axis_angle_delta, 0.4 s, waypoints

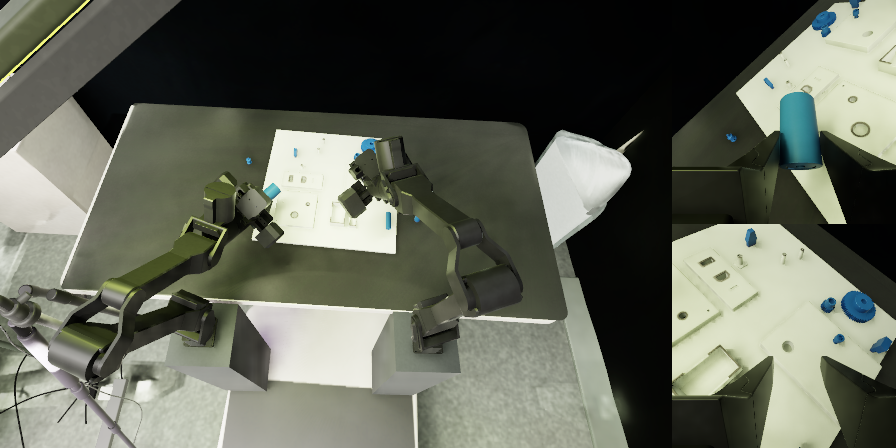R 354 -110 97, 60 32 -74, 63 -76 18, 35. L 296 132 101, 80 -36 -49, -58 -68 -45, 25. Camera -190 -45 887, 47 0 -88, 3 -100 1

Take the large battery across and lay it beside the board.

right position: 6.2 -3.1 -2.9; rotation: 0.18 0.46 -0.87 28.7; gripper: 3.5
left position: 4.9 6.3 -2.6; rotation: -0.44 0.28 0.85 38.3; gripper: 0.0
